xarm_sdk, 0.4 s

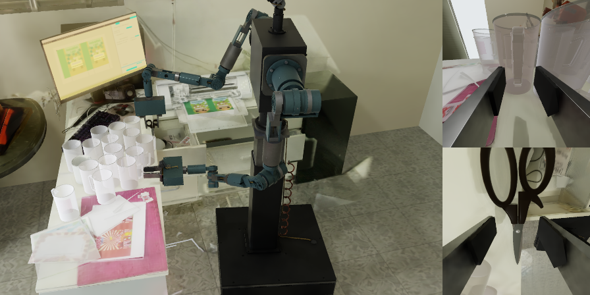R 598 -337 25, 0 0 -100, -100 -9 0, 51. L 588 110 60, 100 5 0, 5 -100 0, 35. Base. Camera 361 1635 1222, -5 -82 -56, -100 6 0
right.set_servo_cartesian([598.4, -337.3, 25.1, 179.9, 0.0, -84.7])
right.set_gripper_position(546)
left.set_servo_cartesian([587.9, 109.7, 60.0, 35.4, -89.8, 147.3])
left.set_gripper_position(369)
base.move(0.0, 0.0, 0.0)

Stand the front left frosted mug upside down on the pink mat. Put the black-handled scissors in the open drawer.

right.set_servo_cartesian([598.5, -337.1, 19.1, 179.9, 0.1, -84.7])
right.set_gripper_position(541)
left.set_servo_cartesian([594.6, 109.1, 60.6, 82.9, -89.7, 99.8])
left.set_gripper_position(363)
